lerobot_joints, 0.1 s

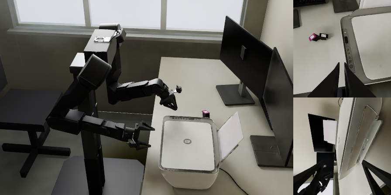R joints 36 -2 -7 -118 -83 -2 8, 378 -223 160, 98 1 -18, -18 -15 -97, 99. L joints 4 10 -30 109 -16 16 -80, 498 7 188, 62 -10 -78, -16 -99 0, 12. Torso joints 20. Base. Camera 471 -1539 1310, -7 82 -56, 100 9 0
{"right_j1.pos": 36.0, "right_j2.pos": -2.1, "right_j3.pos": -6.7, "right_j4.pos": -118.4, "right_j5.pos": -82.6, "right_j6.pos": -1.8, "right_j7.pos": 7.7, "right_grip.pos": 99, "left_j1.pos": 4.2, "left_j2.pos": 9.9, "left_j3.pos": -29.9, "left_j4.pos": 109.2, "left_j5.pos": -16.0, "left_j6.pos": 16.4, "left_j7.pos": -79.8, "left_grip.pos": 12, "t1.pos": 20.0, "forward.pos": 0.0, "left.pos": 0.0, "turn_left.pos": 0.0}

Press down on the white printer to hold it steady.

{"right_j1.pos": 35.8, "right_j2.pos": -2.1, "right_j3.pos": -6.7, "right_j4.pos": -118.4, "right_j5.pos": -83.9, "right_j6.pos": -1.2, "right_j7.pos": 7.7, "right_grip.pos": 99, "left_j1.pos": 6.1, "left_j2.pos": 9.7, "left_j3.pos": -32.2, "left_j4.pos": 107.8, "left_j5.pos": -15.1, "left_j6.pos": 18.3, "left_j7.pos": -79.9, "left_grip.pos": 0, "t1.pos": 20.0, "forward.pos": -0.1, "left.pos": 0.0, "turn_left.pos": 0.0}
